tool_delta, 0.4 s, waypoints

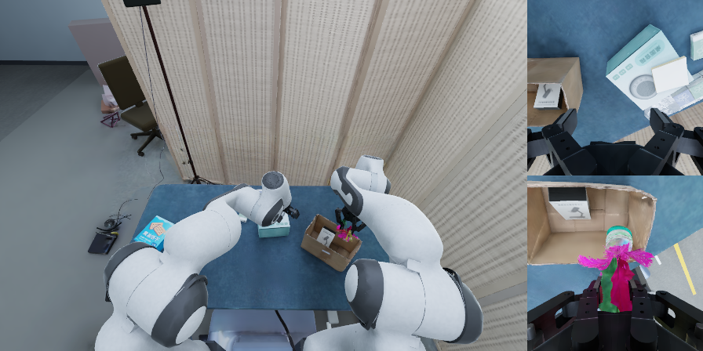R 355 843 458, -11 92 -38, 82 -13 -56, 28. L 104 844 555, 21 94 27, -80 0 60, 85. Camera 1121, 1 74 67, 100 -1 0

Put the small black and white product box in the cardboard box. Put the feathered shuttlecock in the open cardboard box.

R539486589500500499500 L500500500500500500500
